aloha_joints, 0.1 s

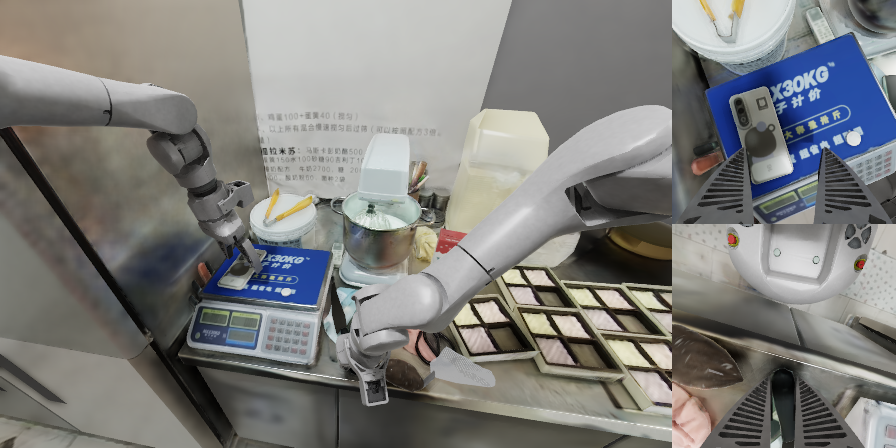R joints 46 -21 -137 -125 -32 -20 53, 390 -20 24, 30 6 -95, -16 99 1, 29. L joints -63 45 128 -82 -105 63 -5, 580 269 188, 15 -9 -99, -51 -86 0, 95. Base. Camera 54 24 685, 81 0 -58, 0 -100 0
[-1.100, 0.782, 2.227, -1.427, -1.826, 1.093, -0.086, 0.79, 0.794, -0.367, -2.395, -2.175, -0.559, -0.350, 0.928, 0.24, 0.000, 0.000, 0.000]

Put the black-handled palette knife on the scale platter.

[-1.100, 0.782, 2.227, -1.427, -1.826, 1.093, -0.086, 0.80, 0.775, -0.352, -2.365, -2.176, -0.524, -0.405, 0.976, 0.15, 0.000, 0.000, 0.000]
